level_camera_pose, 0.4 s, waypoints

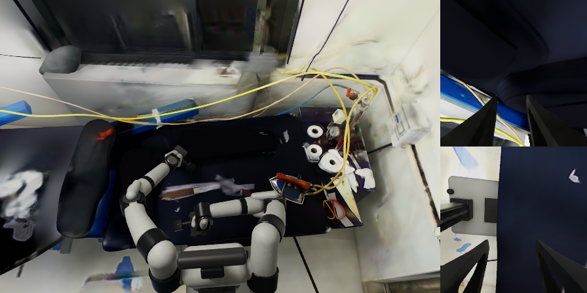R -142 1239 293, -21 98 -1, -17 -3 99, 56. L -267 1254 678, -18 88 44, -61 25 -75, 35. Camera 1386, -2 86 51, 100 2 0
R465810323479598499483497599056 L433813420482588544439525425035

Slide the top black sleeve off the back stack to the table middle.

R489808331487599500489499599064 L446814420485589543461535415035
